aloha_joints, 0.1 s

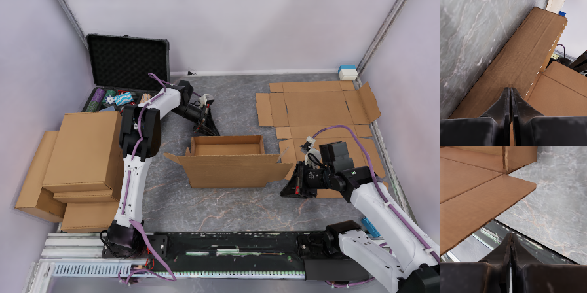R joints 12 53 31 -41 -34 26, 149 -161 103, 25 62 -74, 0 -76 -64, 0. L joints -14 146 116 -59 60 -10, 399 52 48, -20 -84 -50, 4 -51 86, 0. Camera -110 12 852, 49 3 -87, 1 -100 -3
[-0.247, 2.548, 2.020, -1.025, 1.043, -0.170, 0.00, 0.210, 0.928, 0.539, -0.707, -0.592, 0.459, 0.00]

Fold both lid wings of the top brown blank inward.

[-0.241, 2.546, 2.003, -1.016, 1.044, -0.154, 0.00, 0.175, 1.121, 0.646, -0.596, -0.583, 0.455, 0.00]
